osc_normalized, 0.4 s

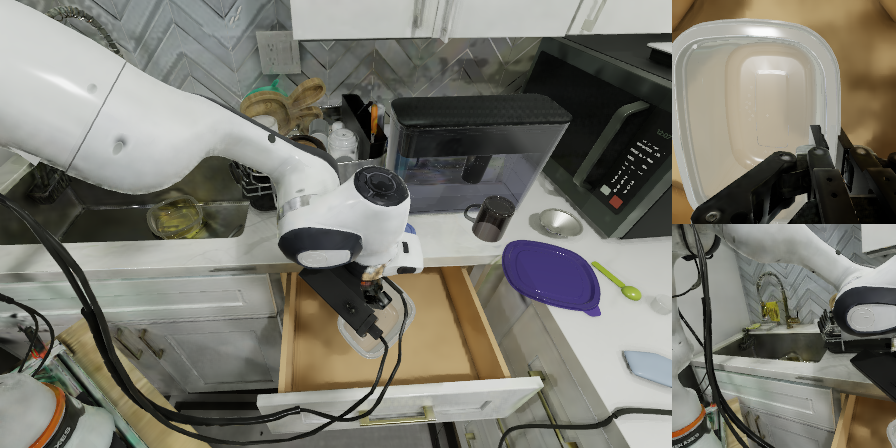R 498 -303 -10, 11 9 -99, 18 98 11, 11. Camera 171 -476 566, 58 41 -70, 58 -81 0

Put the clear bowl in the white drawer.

[0.058, -0.100, -0.202, -0.165, 0.067, 0.097, 1.00]
